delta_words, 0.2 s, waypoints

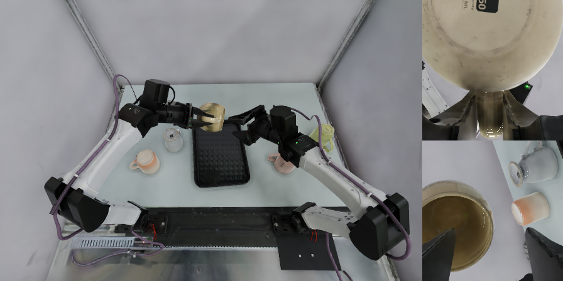R 72 603 420, -62 40 67, 24 91 -33, 62. L -19 535 400, 80 52 30, 18 -69 70, 17. Camera 854, -2 86 51, 100 2 0

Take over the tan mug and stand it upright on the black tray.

R right 0 close 1 L left 1 away 3 tipaway 0 close 17
